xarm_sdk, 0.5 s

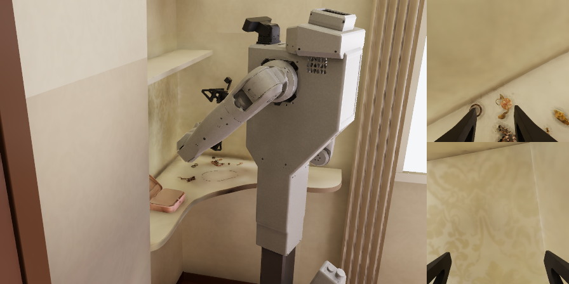R 537 -172 420, 94 21 26, 27 -94 -20, 90. L 540 -268 77, 2 -73 -68, -99 8 -12, 36. Camera -704 1462 891, 56 -76 -34, -81 -59 0
right.set_servo_cartesian([536.5, -172.1, 419.7, -37.0, -71.0, -128.7])
right.set_gripper_position(849)
left.set_servo_cartesian([540.3, -268.1, 76.6, -169.8, -46.3, -102.1])
left.set_gripper_position(338)

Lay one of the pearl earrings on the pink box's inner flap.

right.set_servo_cartesian([536.6, -171.9, 419.6, -36.9, -71.1, -128.8])
right.set_gripper_position(845)
left.set_servo_cartesian([533.4, -287.5, 44.1, -170.5, -46.1, -101.2])
left.set_gripper_position(350)
